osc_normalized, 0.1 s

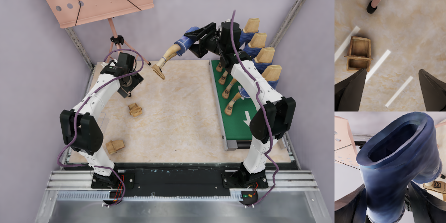R 520 -57 369, 76 63 -14, -2 -19 -98, 59. L 421 219 172, 54 15 -83, 64 -71 29, 76. Camera -117 19 860, 50 3 -87, 0 -100 -4

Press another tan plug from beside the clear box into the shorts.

[0.004, 0.011, -0.058, -0.082, -0.112, 0.110, 0.61, 0.035, 0.021, -0.046, 0.004, 0.152, -0.085, -0.64]
